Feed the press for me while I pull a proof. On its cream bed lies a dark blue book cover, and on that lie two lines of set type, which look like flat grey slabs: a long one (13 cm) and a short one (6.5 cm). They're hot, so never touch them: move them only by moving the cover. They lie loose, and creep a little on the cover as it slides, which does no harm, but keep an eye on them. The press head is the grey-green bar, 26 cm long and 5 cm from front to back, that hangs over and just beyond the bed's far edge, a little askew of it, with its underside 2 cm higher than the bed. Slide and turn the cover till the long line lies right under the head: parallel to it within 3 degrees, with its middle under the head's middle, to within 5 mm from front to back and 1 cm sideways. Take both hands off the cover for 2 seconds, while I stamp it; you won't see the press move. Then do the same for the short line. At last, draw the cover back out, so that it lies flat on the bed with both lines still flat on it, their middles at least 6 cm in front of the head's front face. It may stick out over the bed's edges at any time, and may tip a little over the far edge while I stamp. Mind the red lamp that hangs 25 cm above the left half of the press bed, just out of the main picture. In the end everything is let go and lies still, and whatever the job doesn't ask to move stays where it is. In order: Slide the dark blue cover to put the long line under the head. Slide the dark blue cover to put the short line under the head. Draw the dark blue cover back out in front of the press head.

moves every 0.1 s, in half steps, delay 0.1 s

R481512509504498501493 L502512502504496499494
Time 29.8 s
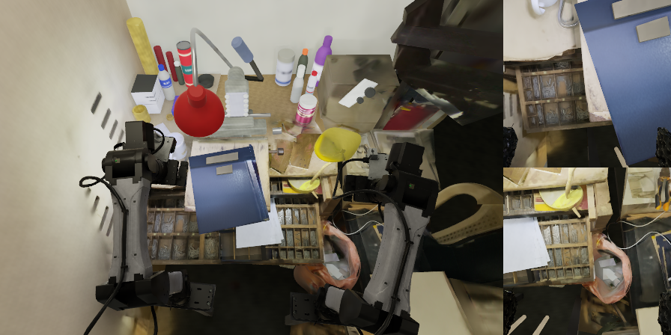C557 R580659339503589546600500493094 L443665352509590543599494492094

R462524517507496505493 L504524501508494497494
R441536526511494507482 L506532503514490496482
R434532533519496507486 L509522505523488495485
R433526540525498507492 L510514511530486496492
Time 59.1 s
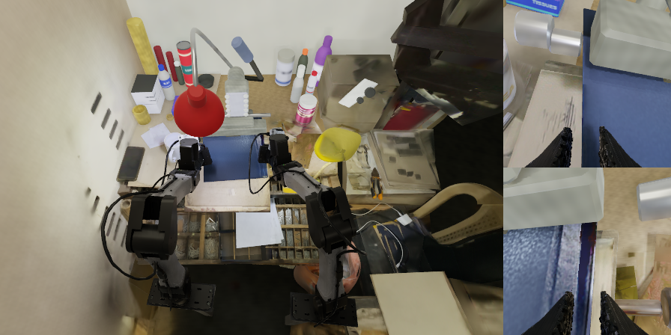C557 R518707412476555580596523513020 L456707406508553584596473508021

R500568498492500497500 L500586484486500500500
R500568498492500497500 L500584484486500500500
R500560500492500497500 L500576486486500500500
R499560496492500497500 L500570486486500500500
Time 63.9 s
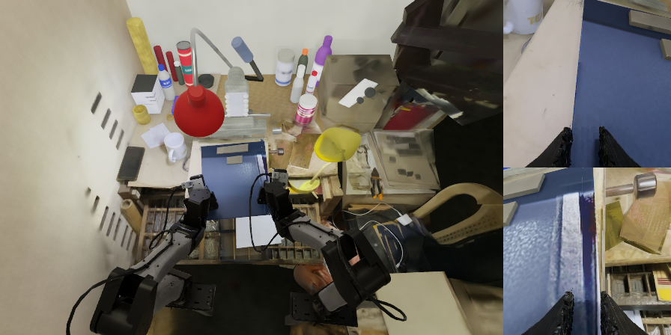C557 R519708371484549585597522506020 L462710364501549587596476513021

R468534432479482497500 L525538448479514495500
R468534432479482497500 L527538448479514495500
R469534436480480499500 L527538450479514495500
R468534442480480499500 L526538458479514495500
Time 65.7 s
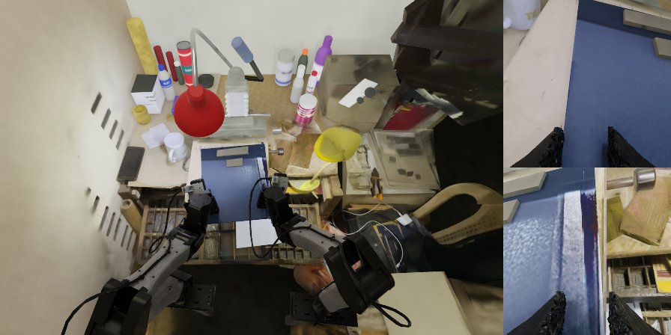C557 R519709368484550585598522505040 L463710361502550587596475512041

R517422477498498500527 L478428473496498501528
R523390464500496502520 L472400459500498500521
R538366454506498503531 L466378444504500497531
R547356447511498505521 L462376431506500497521
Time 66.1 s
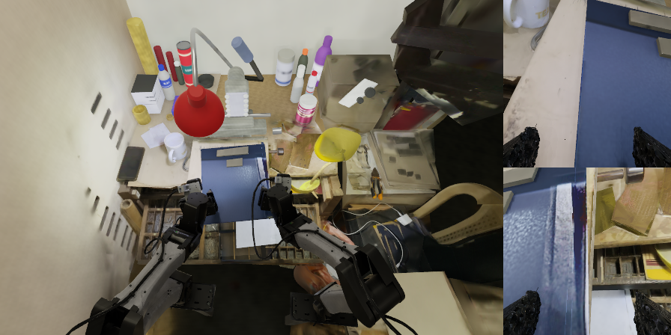C557 R524699362484553583598521505078 L459699355501551586596475514079

R545386447508498503520 L464406430502500500520
R540414450506498501510 L473432433500502502510
R520440469504498499505 L483458454498502502505
R508450483506496499500 L490464471
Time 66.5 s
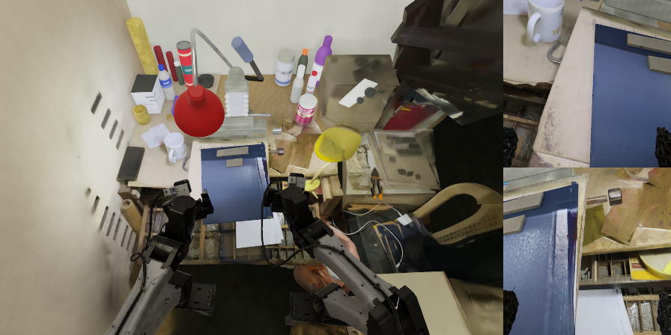C557 R529692355485554583598521504093 L455693347500554584596477515093

R503452494508496501500 L494460487508502499500
R500444500513498504500 L495450495514502496500
R498438502515498506500 L496444499516502496500
R499436504517498506500 L498442500518500496500
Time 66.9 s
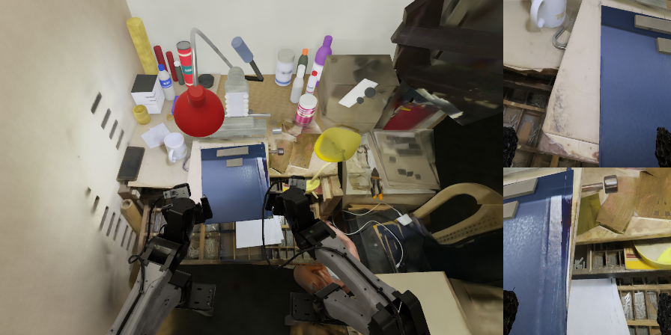C557 R530692354485556582598520505093 L455693346500556583596477515093

R499442504517498506500 L500448500516502496500
R499460504511500505500 L500468500510500499500
R498484502 L500488500
R498494502
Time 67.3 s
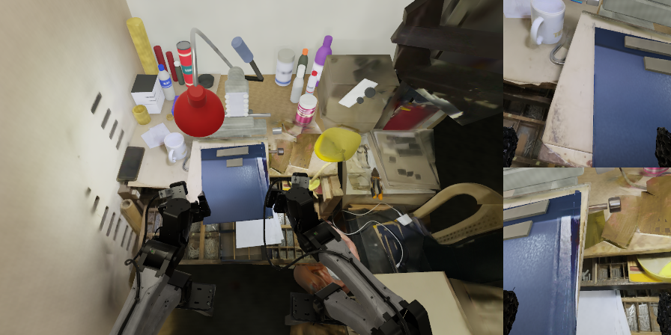C557 R529686355483550585597522506093 L455688346501551586596475513093

hold
hold
hold
hold
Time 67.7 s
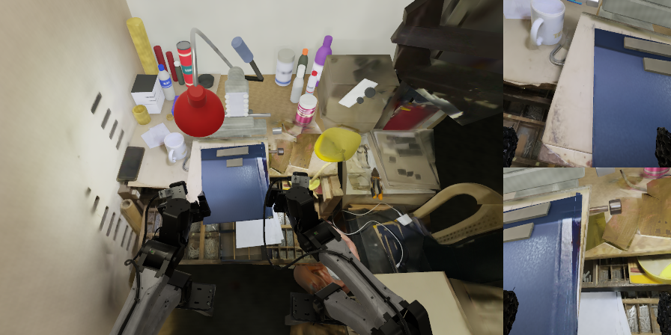C557 R529686355483550585597522506093 L455688346501551586596475513093

hold
hold
hold
hold
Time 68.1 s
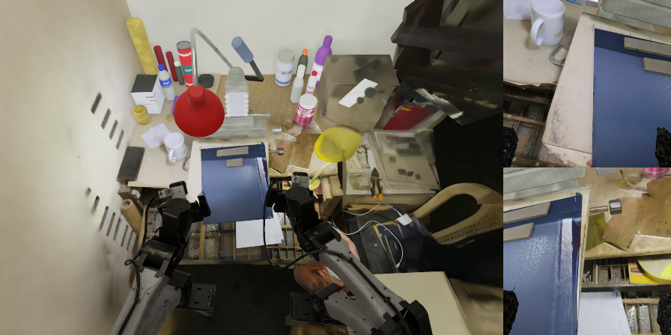C557 R529686355483550585597522506093 L455688346501551586596475513093

hold
hold
hold
hold
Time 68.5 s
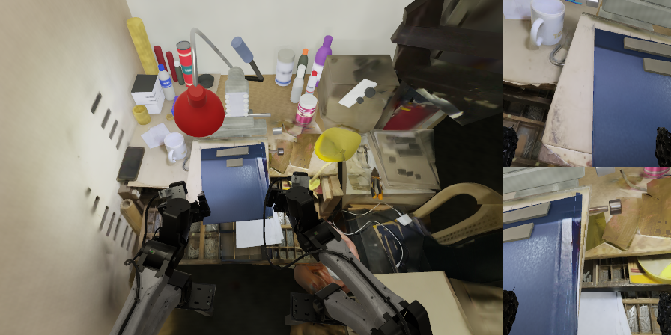C557 R529686355483550585597522506093 L455688346501551586596475513093

done
